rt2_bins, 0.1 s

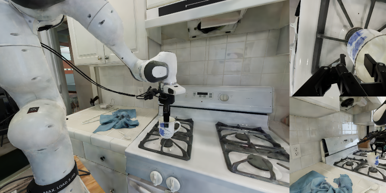R 444 -158 119, 2 2 -100, 87 50 3, 34. Camera -41 -458 396, 72 66 -22, 67 -74 -4

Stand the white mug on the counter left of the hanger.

0 128 128 126 128 128 128 153
